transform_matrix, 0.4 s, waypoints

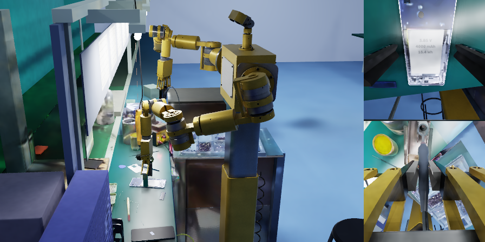R 315 -392 290, 7 -10 -99, -69 -72 3, 17. L 420 92 14, 0 1 -100, -22 -98 -1, 89. Camera 428 1713 912, -10 -93 -34, -99 10 0
right matrix: 0.719 -0.691 0.069 0.315 -0.684 -0.722 -0.101 -0.392 0.120 0.025 -0.993 0.290; gripper: 0.017
left matrix: 0.975 -0.221 -0.003 0.420 -0.221 -0.975 0.007 0.092 -0.004 -0.006 -1.000 0.014; gripper: 0.089

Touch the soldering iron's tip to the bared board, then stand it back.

right matrix: 0.720 -0.691 0.067 0.321 -0.684 -0.722 -0.100 -0.396 0.117 0.027 -0.993 0.281; gripper: 0.002
left matrix: 0.975 -0.221 -0.002 0.420 -0.221 -0.975 0.007 0.092 -0.003 -0.007 -1.000 0.014; gripper: 0.091
